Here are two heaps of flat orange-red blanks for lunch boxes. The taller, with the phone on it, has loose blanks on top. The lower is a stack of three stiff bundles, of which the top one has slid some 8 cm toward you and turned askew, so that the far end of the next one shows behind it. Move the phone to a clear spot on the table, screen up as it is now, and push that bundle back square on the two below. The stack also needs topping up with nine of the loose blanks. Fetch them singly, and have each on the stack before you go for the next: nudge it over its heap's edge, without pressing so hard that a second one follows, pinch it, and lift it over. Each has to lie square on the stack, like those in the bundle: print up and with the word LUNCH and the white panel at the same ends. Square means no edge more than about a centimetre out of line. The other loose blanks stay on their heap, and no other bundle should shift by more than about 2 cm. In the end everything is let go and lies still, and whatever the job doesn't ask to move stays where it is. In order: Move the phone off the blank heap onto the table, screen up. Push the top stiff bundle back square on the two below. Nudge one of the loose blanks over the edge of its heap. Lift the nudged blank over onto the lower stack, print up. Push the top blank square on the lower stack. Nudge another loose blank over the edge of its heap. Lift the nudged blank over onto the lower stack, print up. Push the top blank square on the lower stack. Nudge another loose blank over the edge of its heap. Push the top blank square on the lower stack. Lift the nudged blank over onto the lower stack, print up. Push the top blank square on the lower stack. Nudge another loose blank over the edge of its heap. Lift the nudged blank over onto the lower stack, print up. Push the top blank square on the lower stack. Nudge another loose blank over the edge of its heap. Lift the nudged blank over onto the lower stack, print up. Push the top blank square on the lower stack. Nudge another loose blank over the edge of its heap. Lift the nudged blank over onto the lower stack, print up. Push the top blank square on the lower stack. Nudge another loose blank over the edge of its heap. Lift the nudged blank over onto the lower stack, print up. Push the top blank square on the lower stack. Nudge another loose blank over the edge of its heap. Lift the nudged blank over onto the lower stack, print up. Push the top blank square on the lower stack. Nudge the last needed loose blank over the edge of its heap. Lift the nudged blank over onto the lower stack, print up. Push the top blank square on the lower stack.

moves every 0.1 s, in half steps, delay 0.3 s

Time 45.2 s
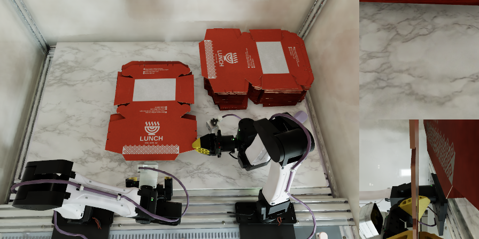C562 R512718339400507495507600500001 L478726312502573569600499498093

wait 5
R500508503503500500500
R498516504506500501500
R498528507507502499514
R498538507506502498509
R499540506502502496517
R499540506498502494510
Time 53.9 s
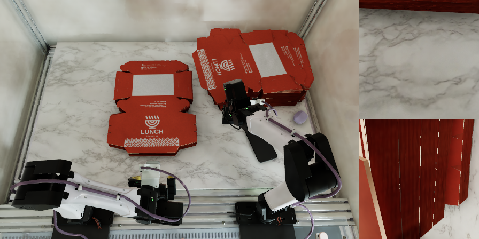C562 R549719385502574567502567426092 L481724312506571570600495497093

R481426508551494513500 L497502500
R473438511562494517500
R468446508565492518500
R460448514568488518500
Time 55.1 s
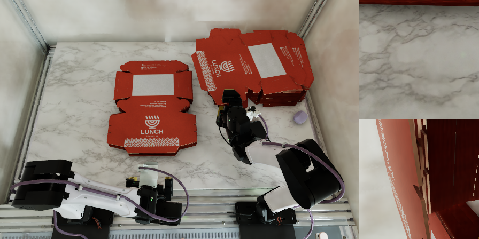C562 R542710385489527596493596472070 L478725312503572569600499497093

R479480489517488505500
R480472485515488503500
R482476484512488503500
R482482484510488503500
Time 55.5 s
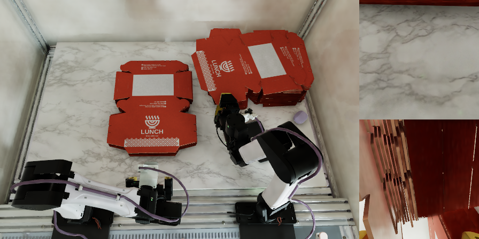C562 R541714387488519597491598480053 L478725312503572569600499497093

R484486482508488501500
R486488486507490499500
R488488491506492501500
R492488496504496502500
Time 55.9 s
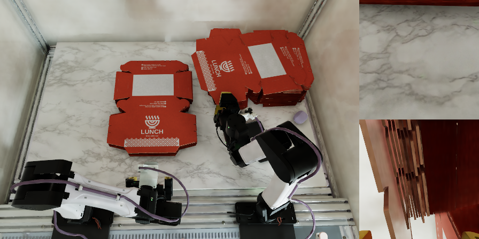C562 R540712386486515598490598483053 L478725312503572569600499497093

R496492498
R500496500
hold
hold
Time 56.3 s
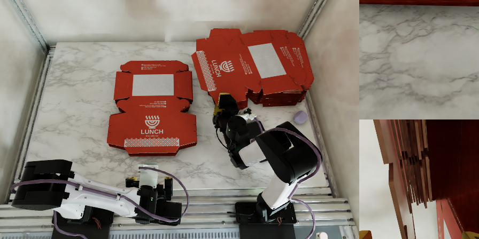C562 R538711385483513598490598485053 L478725312503572569600499497093

hold
hold
hold
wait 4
R503490500511500481461
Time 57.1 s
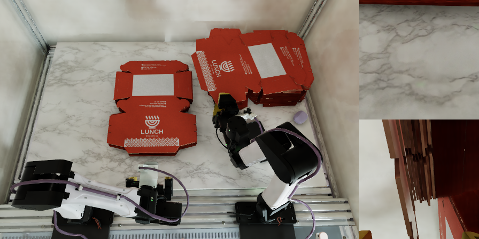C562 R538711385482512598490598486053 L478725312503572569600499497093

R503480500521498465461
R503478500522498473467
R501484502519500485485
R500488500512500493500
R502494499506500495500
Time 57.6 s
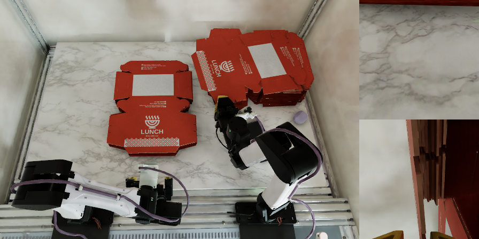C562 R538708385482509598497600491009 L478725312503572569600499497093

R494466502509498495500
R484440505512492499500
R478446485506476498500
R472468464499460496500
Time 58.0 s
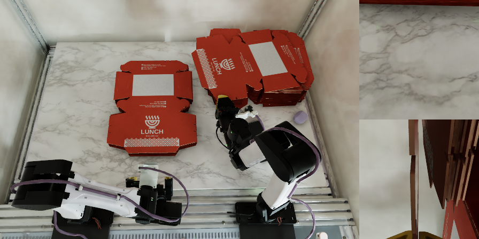C562 R538706385482503598501600497001 L478725312503572569600499497093

R462492446494448492500
R462514436490446490500
R455518433493442491500
R451512432497440492500
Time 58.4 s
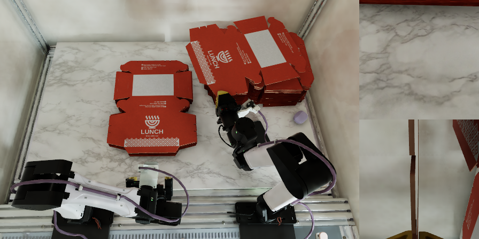C562 R536695381471496596498600504001 L478725312503572569600499497093

R454508435501440494500
R454504435503442495500
R455508436503442495500
R456510438502442496500
